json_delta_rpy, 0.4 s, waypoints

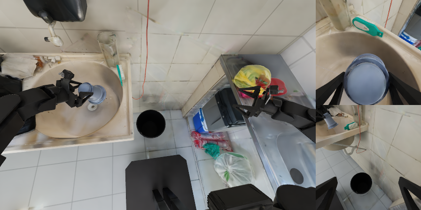R 386 -306 170, 60 70 -38, 76 -65 -1, 99. L 510 374 104, 56 -57 -60, -72 -69 -3, 68. Camera 184 153 623, 39 -17 -90, -13 -98 12

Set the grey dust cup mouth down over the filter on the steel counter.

{"right": {"position": {"x": 54.8, "y": 136.8, "z": -13.4}, "rotation": {"roll": 1.5, "pitch": -1.6, "yaw": 23.5}, "grip": 1.00}, "left": {"position": {"x": 100.9, "y": 74.2, "z": -20.6}, "rotation": {"roll": -7.4, "pitch": -5.5, "yaw": 14.2}, "grip": 0.56}}
